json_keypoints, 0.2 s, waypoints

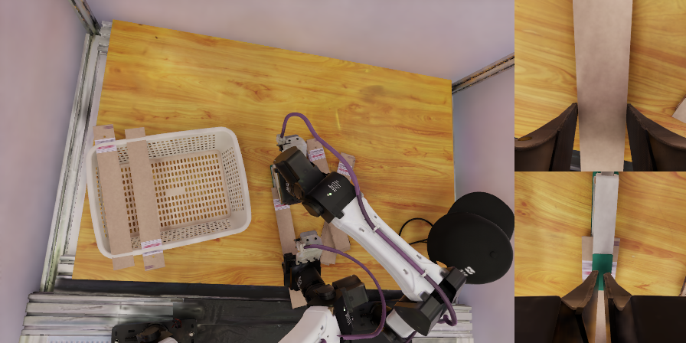R 352 -25 73, 25 6 -97, 21 -98 0, 4. L 159 -52 27, 50 8 -86, 14 -99 0, 43. Camera 302 198 827, 13 -19 -97, -2 -98 19
{"right": {"points": [321.6, -31.8, 188.6, 349.7, -13.1, 72.8, 354.7, -36.7, 72.7]}, "left": {"points": [97.9, -61.7, 129.9, 163.1, -83.6, 26.6, 154.0, -21.3, 26.9]}}

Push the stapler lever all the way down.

{"right": {"points": [321.6, -31.8, 188.6, 349.7, -13.0, 72.8, 354.7, -36.8, 72.7]}, "left": {"points": [96.9, -62.1, 124.0, 159.1, -61.5, 20.9, 156.2, -41.6, 21.2]}}
